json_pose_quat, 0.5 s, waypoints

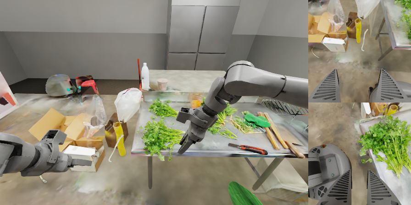R 447 -109 145, 9 29 -95, 95 -31 0, 45. L 376 371 116, 50 1 -87, 1 -100 -1, 119. Base. Camera 42 26 636, 86 0 -51, 0 -100 1
{"right": {"position": [0.447, -0.109, 0.145], "rotation": [0.091, -0.801, -0.578, -0.124], "gripper": 0.045}, "left": {"position": [0.376, 0.371, 0.116], "rotation": [0.004, -0.966, -0.003, -0.257], "gripper": 0.119}, "base": [0.000, 0.000, 0.000]}

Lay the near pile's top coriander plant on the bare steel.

{"right": {"gripper": 0.044}, "left": {"position": [0.376, 0.370, 0.116], "rotation": [0.005, -0.966, -0.003, -0.257]}, "base": [0.025, 0.000, 0.000]}
